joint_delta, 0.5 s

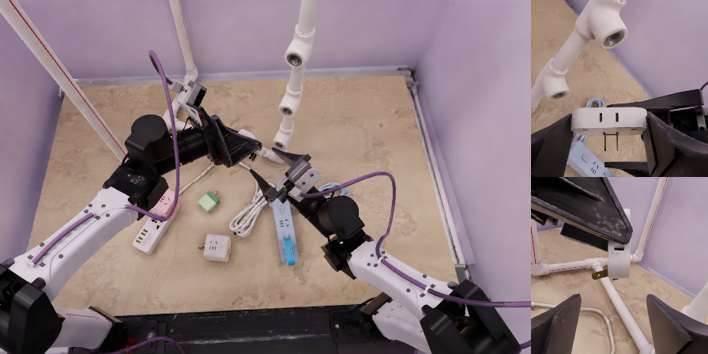R joints 33 72 27 56 -10 -10, 322 -64 252, 72 67 18, 64 -74 20, 61. L joints -31 90 67 18 31 -36, 356 -30 294, 47 -88 -9, -66 -42 62, 65. Camera -9 -49 909, 41 -2 -91, -5 -100 0

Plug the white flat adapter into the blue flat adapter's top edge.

R516544576470517499499 L500500500499500500486
